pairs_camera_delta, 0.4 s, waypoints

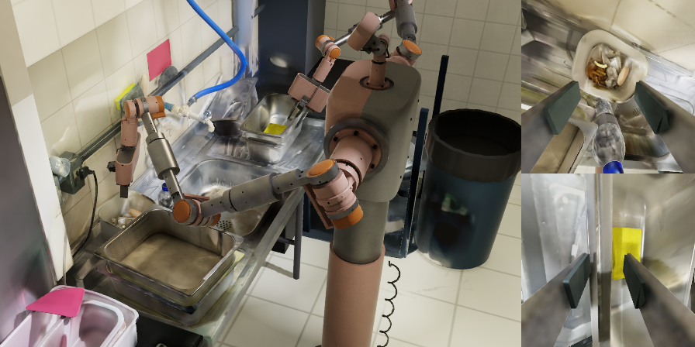R 129 -208 2260, -46 78 43, -85 -53 6, 35. L -400 38 1778, -18 72 67, 5 -67 74, 60. Camera 1240, 0 -83 -56

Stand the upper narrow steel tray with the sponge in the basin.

R: position x=-4 y=+11 z=+6 rotation rx=+0.1 ry=-0.2 rz=-0.2 grip=-35 | L: position x=+0 y=-2 z=+0 rotation rx=-0.1 ry=+0.3 rz=+0.1 grip=-1
